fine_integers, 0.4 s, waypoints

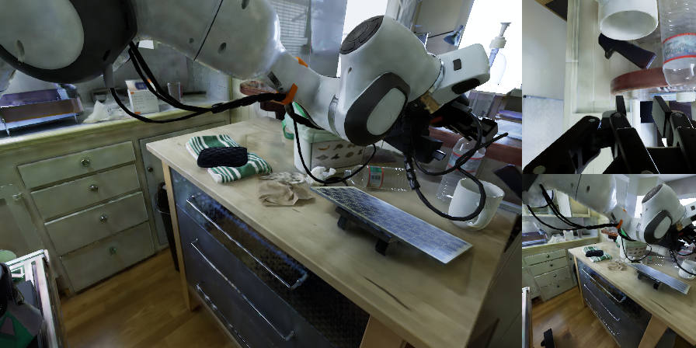R 819 -431 219, 76 -41 -50, 47 88 0, 32. Camera 169 -529 389, 59 66 -46, 76 -65 2
81916,-43131,21871,5150,20479,-2910,3199

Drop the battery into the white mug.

82128,-43319,21930,5146,20451,-2913,3230
